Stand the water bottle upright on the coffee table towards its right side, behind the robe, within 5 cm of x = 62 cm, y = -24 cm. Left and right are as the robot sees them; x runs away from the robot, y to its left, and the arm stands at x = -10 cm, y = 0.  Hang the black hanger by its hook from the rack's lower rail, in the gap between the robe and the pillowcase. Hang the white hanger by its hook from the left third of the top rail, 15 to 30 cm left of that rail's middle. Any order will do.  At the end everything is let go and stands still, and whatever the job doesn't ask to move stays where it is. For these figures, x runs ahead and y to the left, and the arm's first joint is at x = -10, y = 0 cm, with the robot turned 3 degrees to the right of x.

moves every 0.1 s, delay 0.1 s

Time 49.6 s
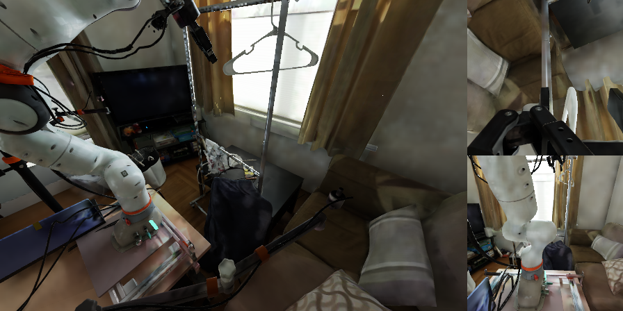C535 R481514422547587516470498595056e371527355

R510493499
R507495499
R503497498
R500499498
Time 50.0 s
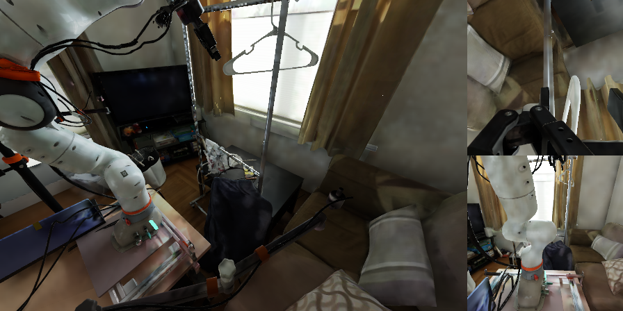C535 R484513422548587515470499595056e373526357

R498500498
R498501499
R497501499
R497501499
R497501500
R498502500
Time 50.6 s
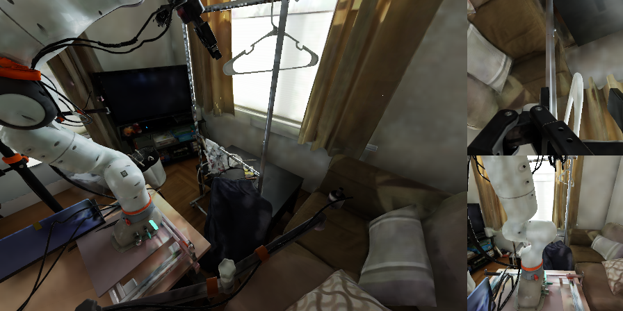C535 R485512421548586515471500596056e373526357

R498502500
R499503500
R499503500
R500503500
R500502500
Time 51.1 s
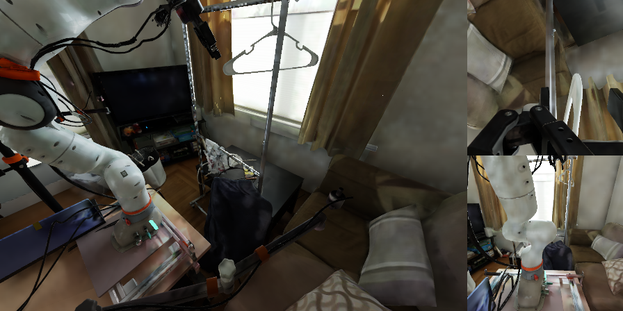C535 R484513421548586515470500596056e373526357

hold
hold
hold
hold
